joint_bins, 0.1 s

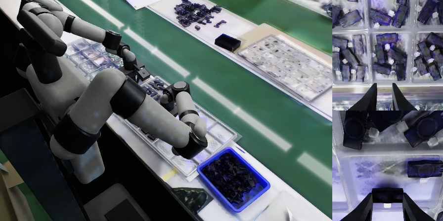R joints -39 30 -63 -99 -54 -34 -75, 370 -8 37, 2 1 -100, -2 100 1, 31. L joints -48 71 -67 -125 1 40 -54, 359 202 108, 0 -14 -99, -100 -2 0, 16. Camera -160 -621 981, 44 51 -74, 76 -65 0

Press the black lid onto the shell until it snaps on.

128 129 129 128 129 127 128 61 128 128 128 128 128 128 128 50
